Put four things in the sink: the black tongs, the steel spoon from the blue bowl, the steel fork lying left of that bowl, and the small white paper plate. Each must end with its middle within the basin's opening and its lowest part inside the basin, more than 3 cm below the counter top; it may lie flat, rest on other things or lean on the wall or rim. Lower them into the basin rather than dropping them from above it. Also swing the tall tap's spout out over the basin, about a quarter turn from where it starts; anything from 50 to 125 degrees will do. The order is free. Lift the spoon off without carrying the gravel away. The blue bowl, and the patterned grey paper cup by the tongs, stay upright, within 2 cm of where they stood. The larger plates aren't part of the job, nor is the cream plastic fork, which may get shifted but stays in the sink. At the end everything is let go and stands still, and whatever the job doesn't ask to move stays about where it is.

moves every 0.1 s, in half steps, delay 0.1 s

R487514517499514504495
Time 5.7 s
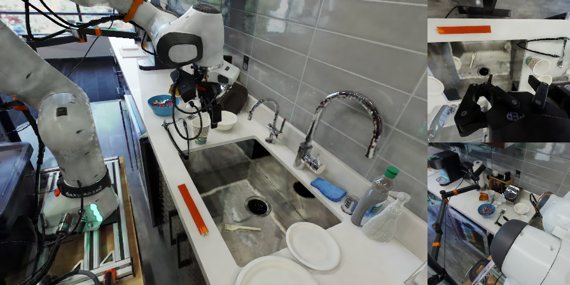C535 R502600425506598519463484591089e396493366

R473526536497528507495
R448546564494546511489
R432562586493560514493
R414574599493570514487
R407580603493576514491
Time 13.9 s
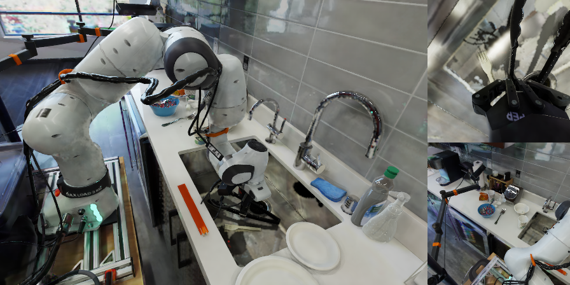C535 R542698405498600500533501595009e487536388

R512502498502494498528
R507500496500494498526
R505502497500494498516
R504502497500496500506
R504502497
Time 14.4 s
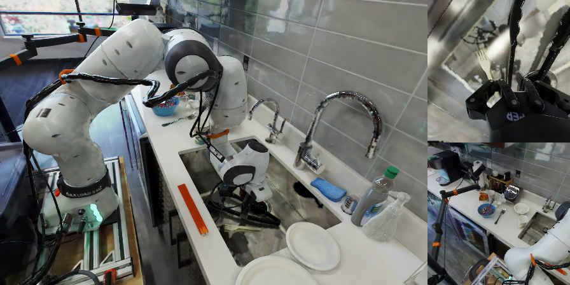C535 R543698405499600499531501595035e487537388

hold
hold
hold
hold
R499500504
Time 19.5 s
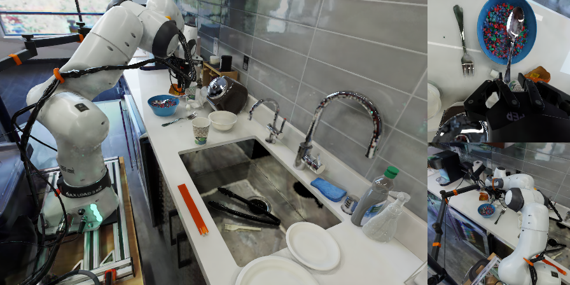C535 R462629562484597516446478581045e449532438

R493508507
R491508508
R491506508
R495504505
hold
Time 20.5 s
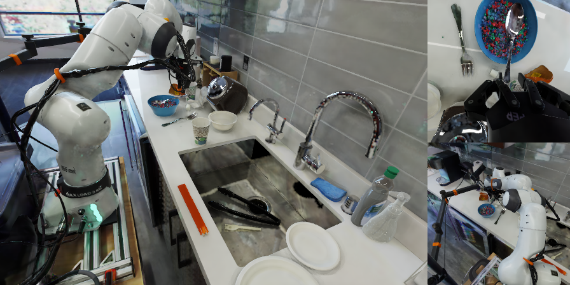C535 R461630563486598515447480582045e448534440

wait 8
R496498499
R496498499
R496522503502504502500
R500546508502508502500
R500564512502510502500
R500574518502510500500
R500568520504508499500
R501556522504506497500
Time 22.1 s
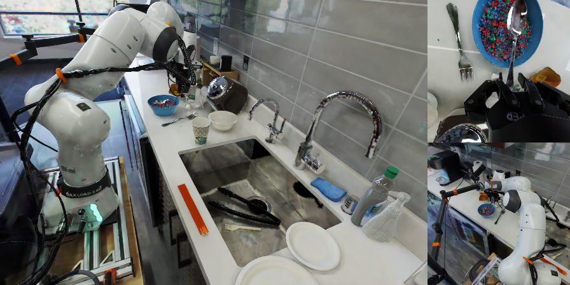C535 R460639563484598513450480584045e449537441

R503534524505506497500
R505516524505504495500
R507506523505504495500
R509502523505504495500
R508502521505504495460
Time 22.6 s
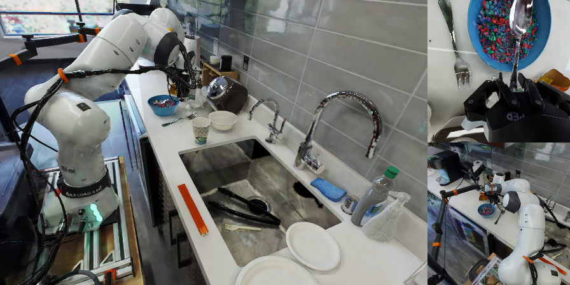C535 R460642563484598514450480584045e450540442

R506504519505504495460
R506504517503502495460
R502504512502502498470
R504504507502502500480
R503504504500500500482
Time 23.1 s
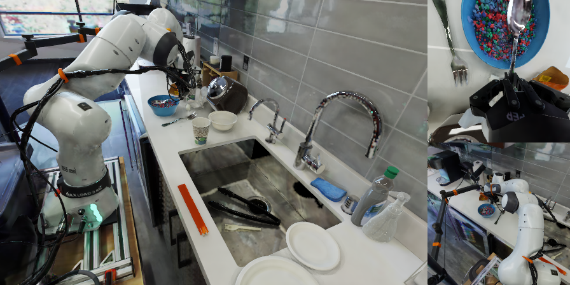C535 R460642566486598516451479585019e449540443

R502504500500500500482
R502504498500500500482
R501504496
R501504496
R501502496
R501502496
R503486493
R507470493
R510442488
R515416483
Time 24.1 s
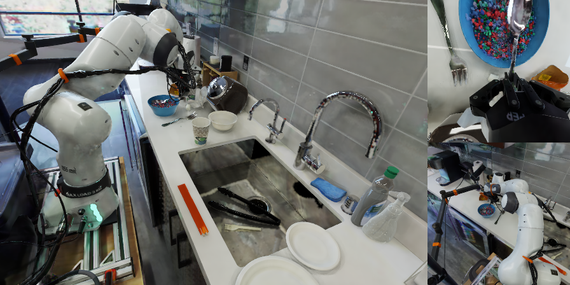C535 R461642566487598517452479585019e448539443

R516388478
R512372471
R500396469495498505490
R488428472495496507490
R481458475495496507490
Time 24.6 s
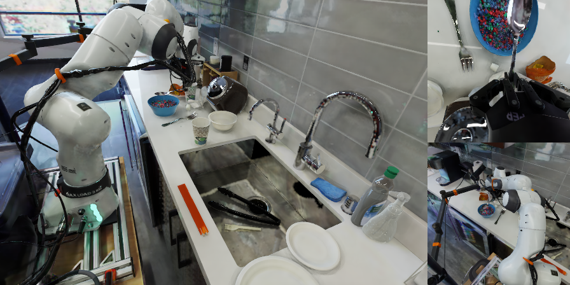C535 R467627566490598518452480585019e448534440

R477478478496496509490
R478482480496496509490
R478482480498496509490
R482480483497496507490
R489482486
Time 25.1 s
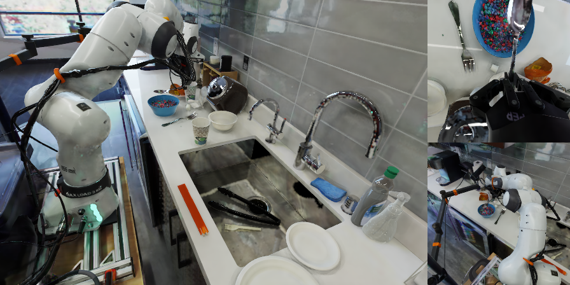C535 R465625564487598516452479585019e448532439

R494486489
R497494495
hold
R500504500
R502504502
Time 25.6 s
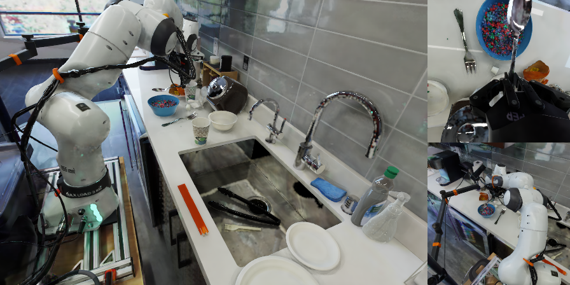C535 R464624563486598515451480585019e448531438

R503502504
R503500505
R503500505
R503500505
R503500505
R503500505
R503500505
R503500505
R503500505
R503500505
R503500505
R501502504
R501502504
R500504502
R500504502
R512500471500500502490
R524496440496500503490
R546490395495500505490
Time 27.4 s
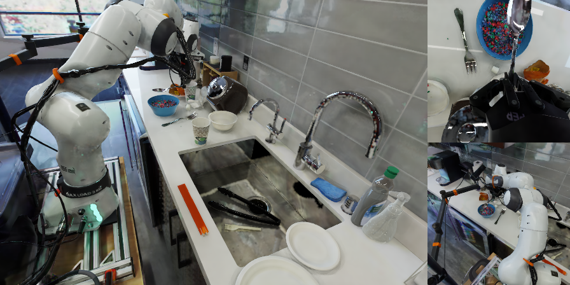C535 R466624562486598515451479585019e450529436

R558480357493500507490
R565470329491500508490
R568466314491500508490
R565468311491500508490
R563470309489500508490
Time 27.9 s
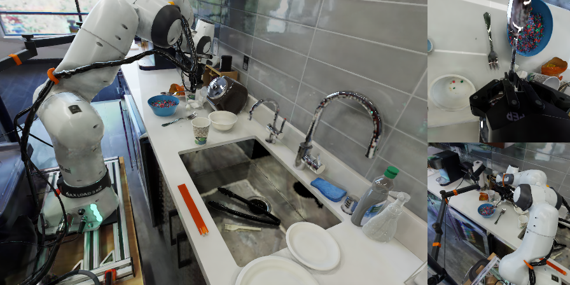C535 R483621539481597513453480586019e454519424

R561474312489502508490
R562476314489502508490
R562480316489502508490
R565484319489502508490
R565492321489502508490
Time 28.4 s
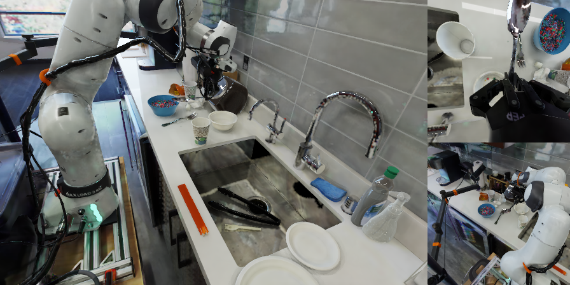C535 R503618506476597509457481588019e456509408

R568498325491504508490
R569510329493504506490e482468451
R568520333493506504490e485476458
R558538345494506501490
R548552357496508501490
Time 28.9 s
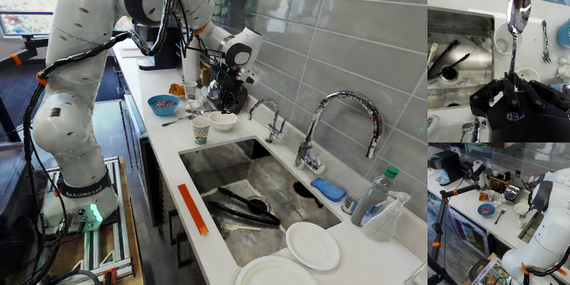C535 R520622479474596507460483590019e457507400

R538578376500510498490
R532600389501512494490
R522630408502512491490
R513652424504512489490
R502670442504510489490
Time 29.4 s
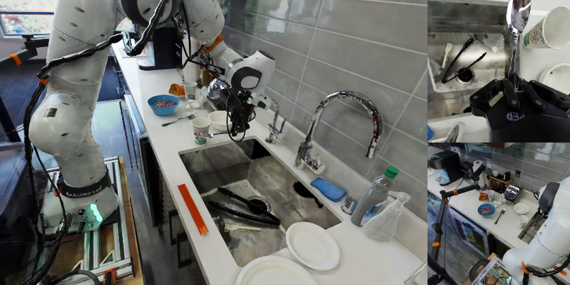C535 R529640459479597510467484593019e462509396

R495678454506510489490
R489680468504508489490
R489680476504508489490
R487672486502504491490
R488662492502502491490
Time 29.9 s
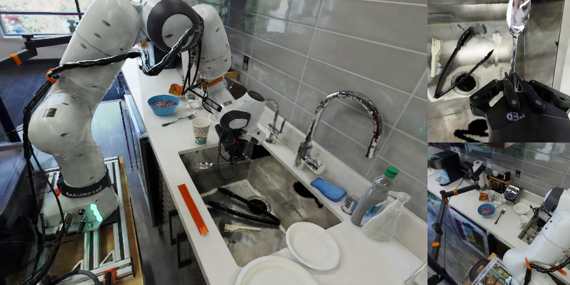C535 R529676452487598515473482595019e475523399

R490634500
R495610507
R502584512
R505568513
R504542511
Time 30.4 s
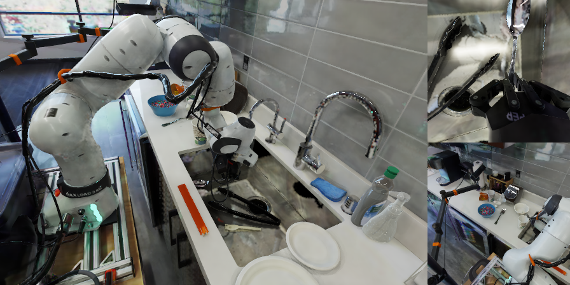C535 R528694452489598516474482595019e483536402

R504524507
R501510506500496498518
R501502504500496498518
R498500502500496498518
R496502501498496498509
